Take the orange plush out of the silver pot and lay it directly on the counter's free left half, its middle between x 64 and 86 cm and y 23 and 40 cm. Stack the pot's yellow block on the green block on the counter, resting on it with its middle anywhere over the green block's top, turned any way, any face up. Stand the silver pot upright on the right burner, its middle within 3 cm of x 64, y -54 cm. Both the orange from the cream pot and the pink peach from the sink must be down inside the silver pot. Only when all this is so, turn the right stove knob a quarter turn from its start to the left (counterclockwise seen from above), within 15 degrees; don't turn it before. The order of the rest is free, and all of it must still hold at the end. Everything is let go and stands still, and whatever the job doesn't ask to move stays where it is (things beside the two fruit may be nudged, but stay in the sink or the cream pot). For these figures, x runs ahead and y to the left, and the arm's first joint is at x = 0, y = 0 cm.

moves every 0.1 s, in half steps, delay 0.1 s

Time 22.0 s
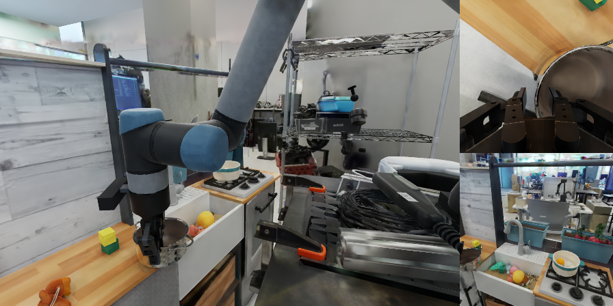C514 R458583357500600507490493599030

R500498500500502500470
hold
R504490507500498500485
R508484517500498500493
R525470545500494500493
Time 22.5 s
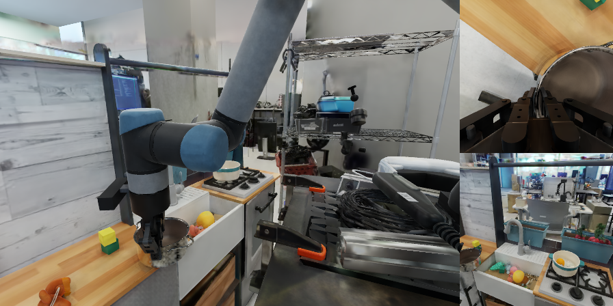C514 R458583357500600507491493599007

R540460573500490502493
R562448613500484502493
R580438643499480502493
R592434669498476500493
R600430684498474500493
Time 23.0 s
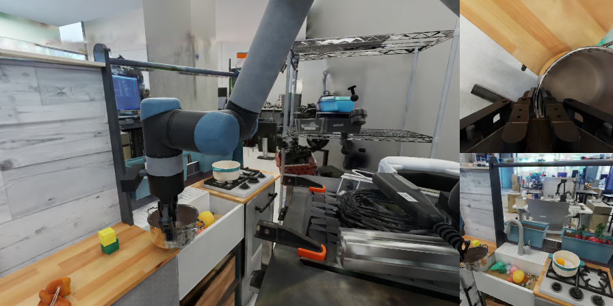C514 R466576372499600507484493598007

R605430691500474500493
R608432694500472500493
R609432696500472500493
R609434698500472500493
R606434701500472502493
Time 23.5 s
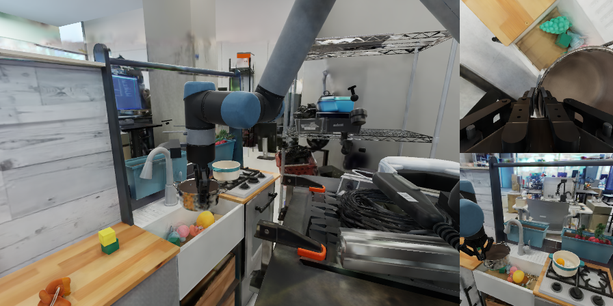C514 R482566401499600506470494595007

R604434701500472502493
R598432705500472502493
R595432708500472502493
R591432708500474502493
R590432711500474502493
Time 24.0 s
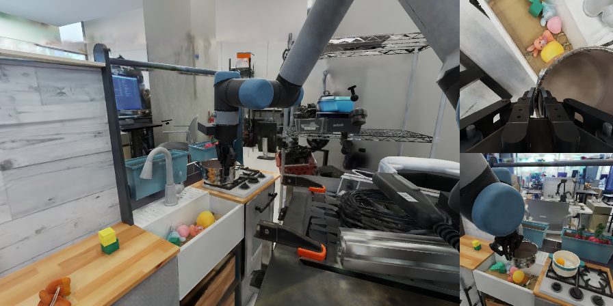C514 R497557431498600506457494590007

R586430712500474500493
R584432712500472500493
R582438715500472500493
R580444715500472500493
R581458717500472502493
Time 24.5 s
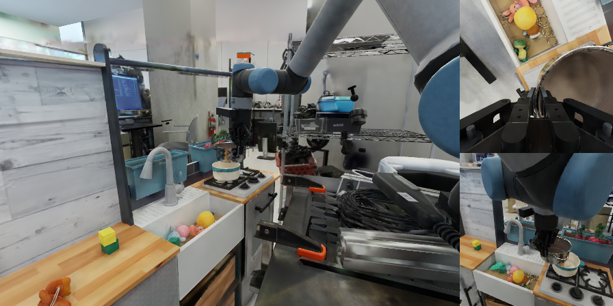C514 R509547463497600505445494583007

R579472720500472502493
R578504712500472502493
R576534704500474500493
R564580674500478500493
R556620647500480500493
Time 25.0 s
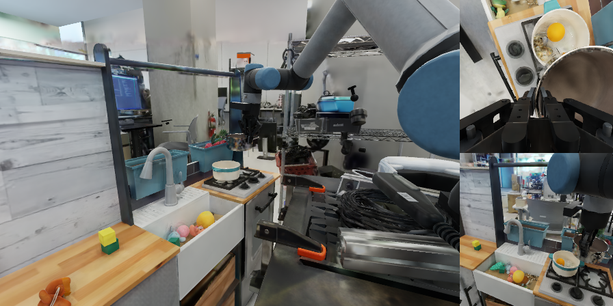C514 R520546495496600505434493575007

R539644604500486500493
R527658570500490500493
R516640541
R509618522
R505590511
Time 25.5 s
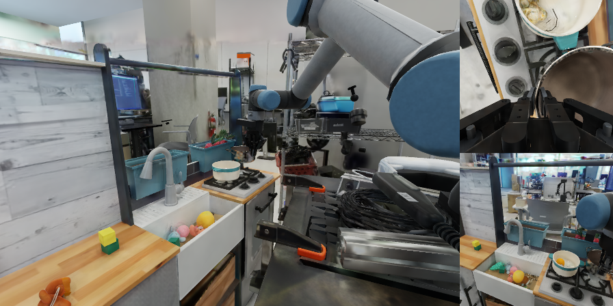C514 R525567508496600505429493571007

R503568505
R502544501
R500528502
R500516502
R500510502
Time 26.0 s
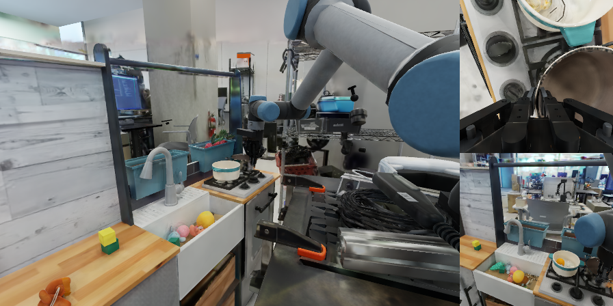C514 R525574508496600505429493570007

R500506502
R500506502
R502506500
R502506500
R501506498
R501506498
R501506498
R501506498
R501506498
R501506498
R501506498498500500519
R501504498498500500519
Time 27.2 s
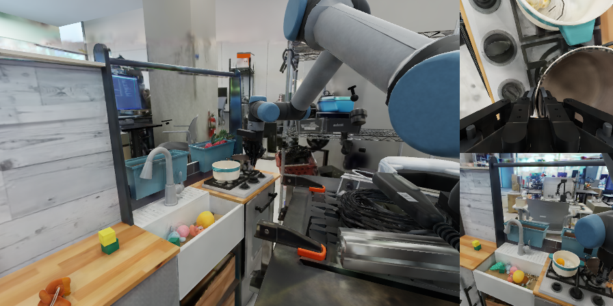C514 R525574509495600505429493570007

R503492495498500500519
R503480495498500500519
R499442488498494500508
R497404480499490502500
R483382455499474504537
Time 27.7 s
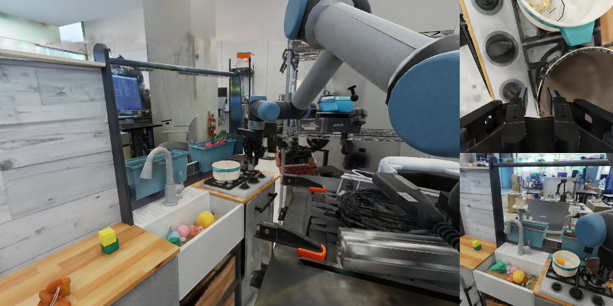C514 R525571508495600504428493570026

R471372431499458506537
R448398393498432511537
R430430361499410515537
R410478332501390520522
R400516314504378524508
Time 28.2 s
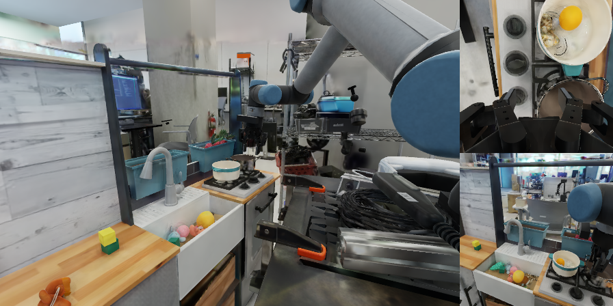C514 R519557495489599501411490545063

R388546309508372527500
R382566308511368528500
R371576313516368531500
R364582319518368533500
R353586325521370534500
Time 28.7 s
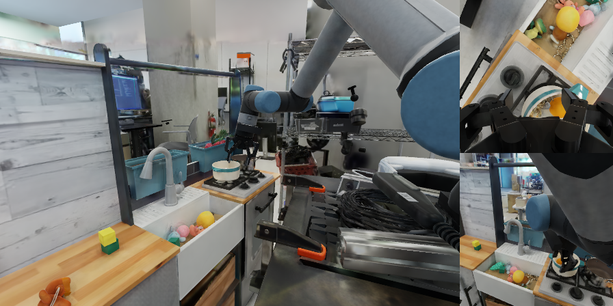C514 R501566467476597494405476479063

R348592331523372536500
R346596337525376537500
R347598343527382537500
R364594362524398533500
R380588379523412529500
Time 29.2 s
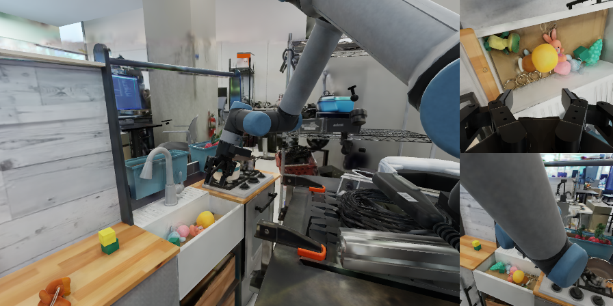C514 R479580444465593487443468425063

R413576410518438522500
R438564437512458516500
R462544460506476509500
R476528477503486505500
R487516487500494502500
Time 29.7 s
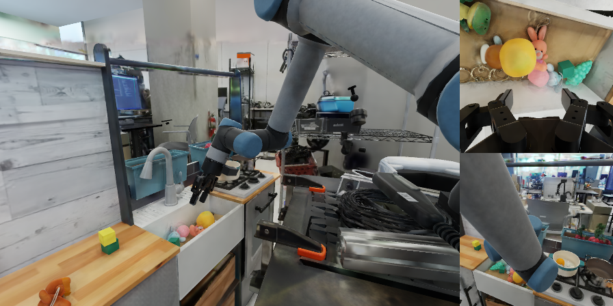C514 R468590433460590484468470410063

R492508492
R495504495
R497502495
R497500497
hold
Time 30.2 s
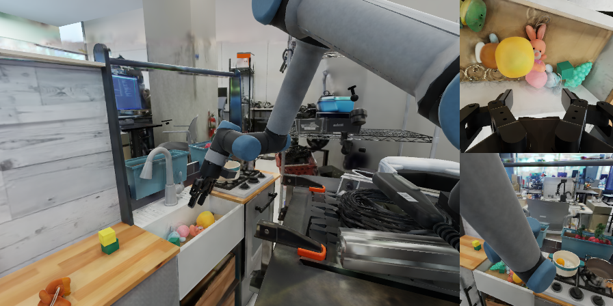C514 R467591433460590483469469410063

hold
hold
hold
hold
R498510499500500500489
R493518496500500500489
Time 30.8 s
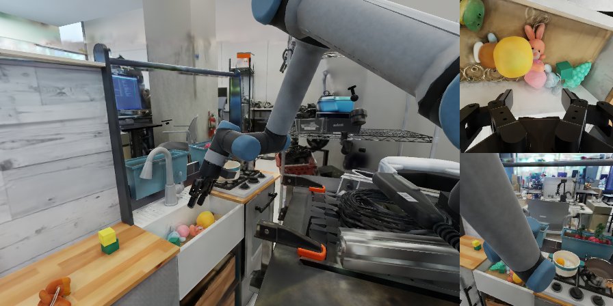C514 R467591432460590483469469410063

R480548493502498500489
R468572487
R457594486
R453608483
R457598484
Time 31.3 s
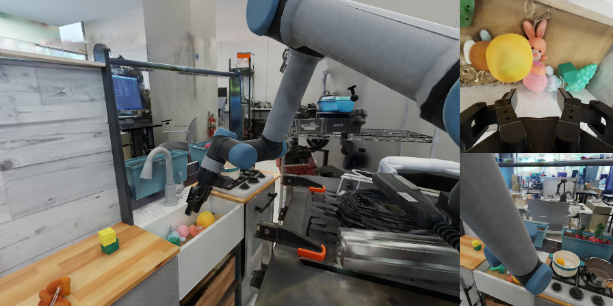C514 R463600431460590483470470410052

R464584486
R472564488
R480550493
R486534495
R493520498
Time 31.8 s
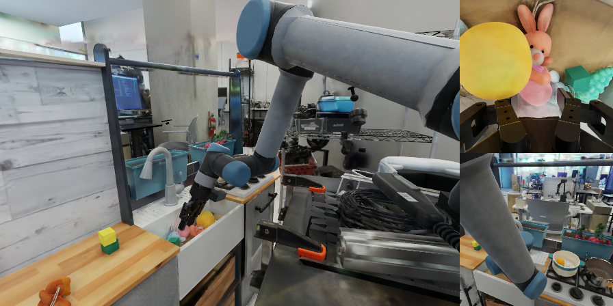C514 R458611429460590483470470410052

R498512499
R500506500
hold
hold
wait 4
R500500500500500498460
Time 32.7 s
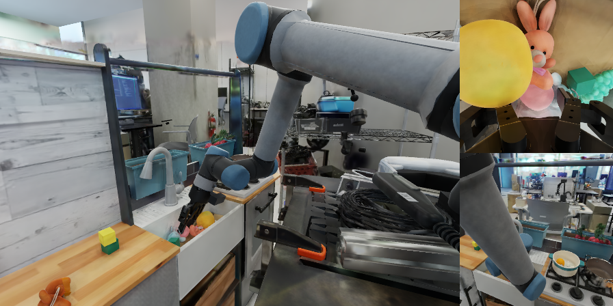C514 R458612429460590484470470409052

R500498500500500498460
R500498500500500498460
hold
R498484500500500500460
R498472500500500500460
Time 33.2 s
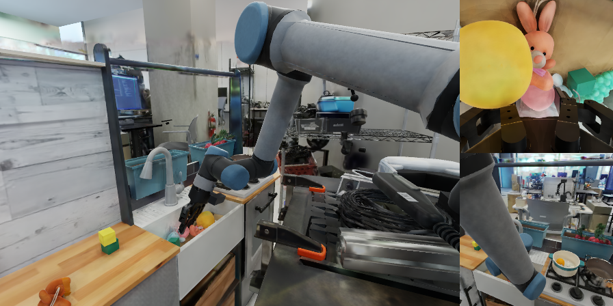C514 R458613428461591483469470410044

R499430502500500500460
R500394502
R520350514501506498490
R539318524503510495490
R575310546504518491490
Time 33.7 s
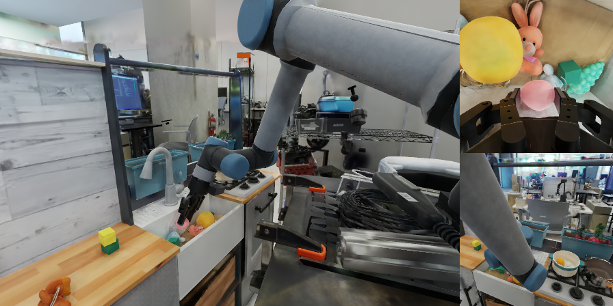C514 R459599429461591484468471410044

R608312563505526486490
R641332581508534482490
R665352596509540479490
R681376611511546479490
R689392621513550478490
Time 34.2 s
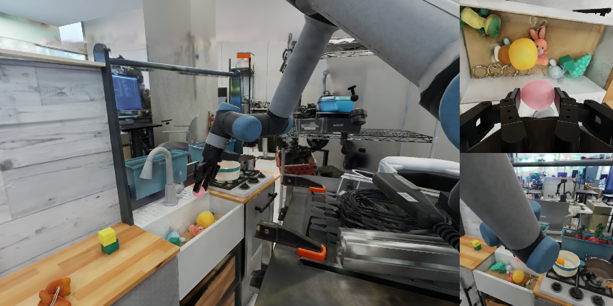C514 R477574440468594492453477415044

R680402642515554478490
R668406659517556477490
R642408680518558479490
R619408696520558481490
R595414714521558483490
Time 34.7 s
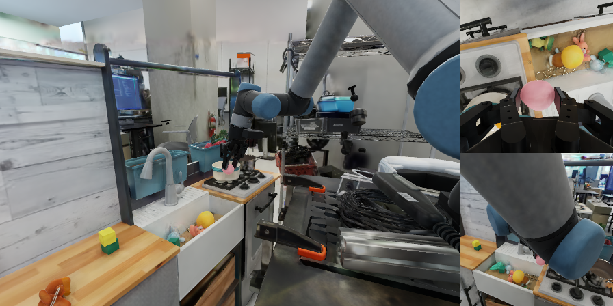C514 R501561463479597508429490431044

R575420727523558484490
R562448734523556486490
R553476738524554488490
R544530728522548491490
R538574717521542493490
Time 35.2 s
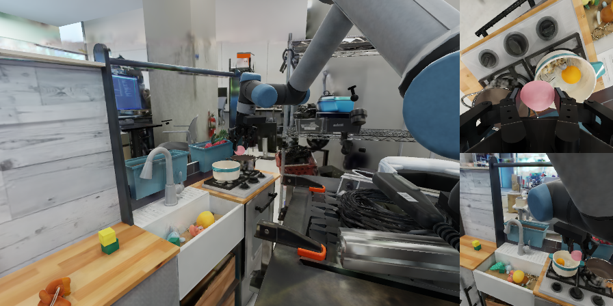C514 R510552497491597524412503453043

R529612680515532494490
R521638647512524497490
R515630605506514499490
R509616574504508499490
R507588548
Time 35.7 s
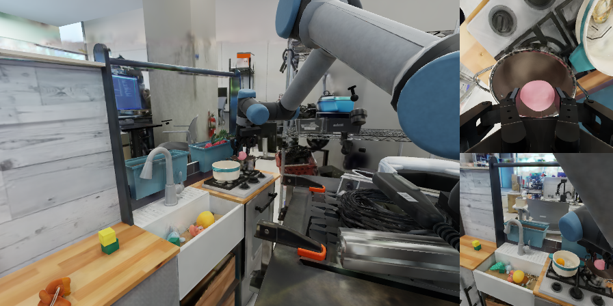C514 R513569520497595531406508466043

R506568532
R507544519
R507528513
R506516509
R508510506
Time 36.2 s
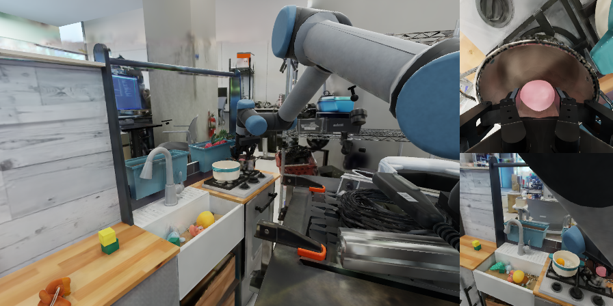C514 R513576523497595531406508467043

R507506504
R507506502
R505504503
R504502501
hold
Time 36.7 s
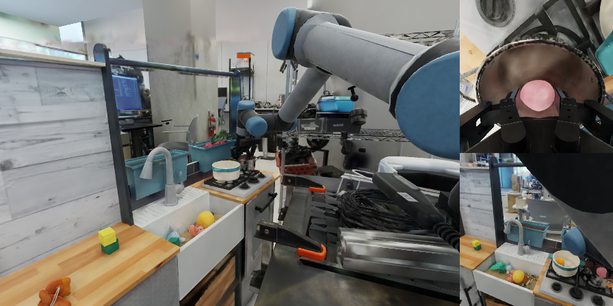C514 R514577524497595531406508467043

hold
hold
hold
hold
R498500499500500500514
R498500499500500500506
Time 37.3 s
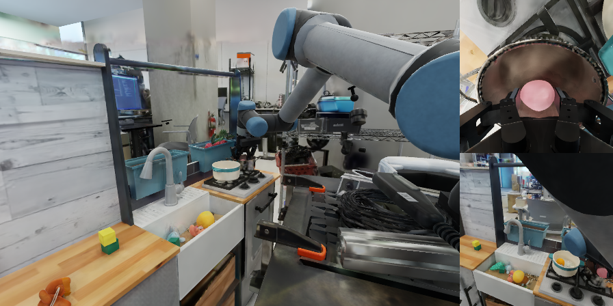C514 R514577524497595532406508467043

R499488496500500500506
R499478494500500500506
R498448484499504502500
R496416476497506505500
R484396452483530516500
